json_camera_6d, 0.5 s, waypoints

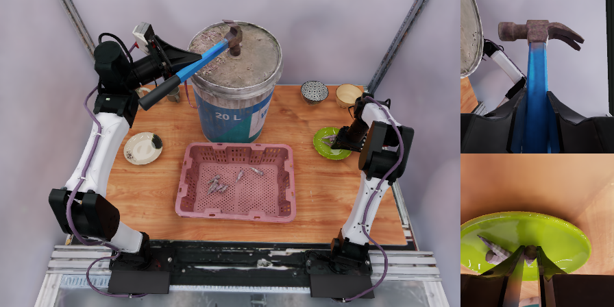R 407 -29 1116, -2 51 86, -43 77 -47, 14. L -81 -225 694, 86 -48 15, -2 -33 -94, 25. Camera 968, -2 -51 -86
{"right": {"position": [0.407, -0.029, 1.116], "rotation": [0.900, 0.384, -0.206, -0.435, 0.771, -0.465], "gripper": 0.014}, "left": {"position": [-0.081, -0.225, 0.694], "rotation": [-0.503, -0.812, 0.297, -0.023, -0.331, -0.943], "gripper": 0.025}}

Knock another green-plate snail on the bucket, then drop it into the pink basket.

{"right": {"position": [0.362, -0.145, 1.005], "rotation": [0.984, 0.178, -0.020, -0.179, 0.974, -0.141], "gripper": 0.000}, "left": {"position": [-0.081, -0.225, 0.694], "rotation": [-0.504, -0.811, 0.297, -0.023, -0.331, -0.943], "gripper": 0.000}}
